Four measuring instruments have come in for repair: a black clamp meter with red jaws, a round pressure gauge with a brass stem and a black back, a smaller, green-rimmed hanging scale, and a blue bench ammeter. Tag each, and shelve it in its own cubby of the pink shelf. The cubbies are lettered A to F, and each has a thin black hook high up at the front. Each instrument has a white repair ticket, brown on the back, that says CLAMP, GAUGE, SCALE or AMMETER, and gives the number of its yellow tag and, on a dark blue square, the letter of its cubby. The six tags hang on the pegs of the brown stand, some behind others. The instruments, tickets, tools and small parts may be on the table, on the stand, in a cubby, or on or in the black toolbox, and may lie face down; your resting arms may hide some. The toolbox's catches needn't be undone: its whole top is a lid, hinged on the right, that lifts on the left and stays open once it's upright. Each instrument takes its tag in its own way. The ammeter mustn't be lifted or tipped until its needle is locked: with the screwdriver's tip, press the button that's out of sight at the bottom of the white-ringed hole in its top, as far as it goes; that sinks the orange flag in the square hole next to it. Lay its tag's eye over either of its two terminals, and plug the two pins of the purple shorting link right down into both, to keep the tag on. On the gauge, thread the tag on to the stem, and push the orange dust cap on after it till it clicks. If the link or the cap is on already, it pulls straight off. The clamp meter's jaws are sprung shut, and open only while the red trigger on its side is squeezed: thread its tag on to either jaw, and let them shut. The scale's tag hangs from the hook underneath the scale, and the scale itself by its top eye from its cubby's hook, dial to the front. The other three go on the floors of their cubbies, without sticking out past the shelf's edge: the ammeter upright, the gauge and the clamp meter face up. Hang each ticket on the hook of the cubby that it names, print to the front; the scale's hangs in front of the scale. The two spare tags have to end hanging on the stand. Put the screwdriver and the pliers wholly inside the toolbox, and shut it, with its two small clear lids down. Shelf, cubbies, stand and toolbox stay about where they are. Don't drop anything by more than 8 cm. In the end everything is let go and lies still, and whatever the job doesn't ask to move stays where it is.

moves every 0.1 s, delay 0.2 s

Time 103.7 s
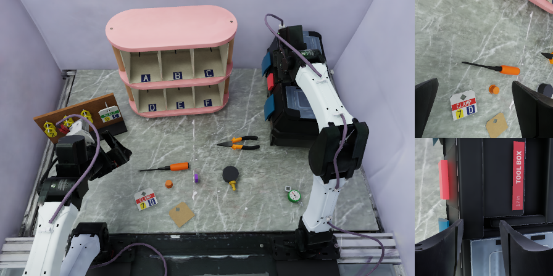C559 R572688421524572565596474493041 L437701353514562577585452523087

R488499497
R489499498
R489499498
R490498498
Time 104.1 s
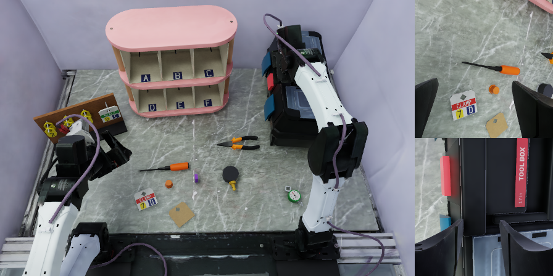C559 R571689421523573564596474495041 L437701353514562577585452523087

R493496501
R498491503503500501500
R500490504504501501500
R501493503503501501500
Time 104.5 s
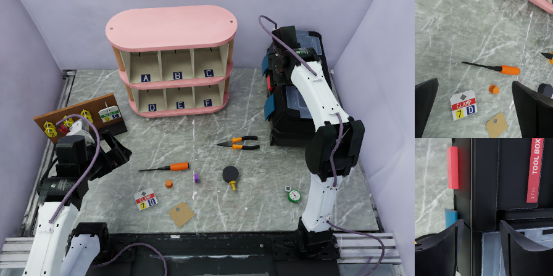C559 R568690420523575562597474496041 L437701353514562577585452523087

R501495503
R501495503
R501495503
R501496502
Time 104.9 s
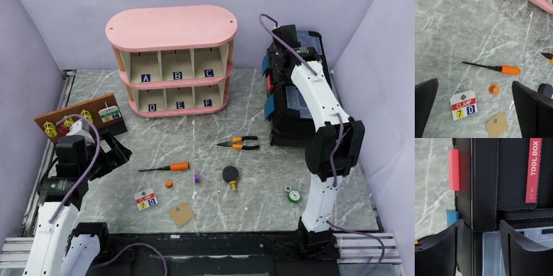C559 R568689420522575563597475495041 L437701353514562577585452523087

R501496502
R501496502
R501497502
R501497501
R501497500
R500498500
R500498499
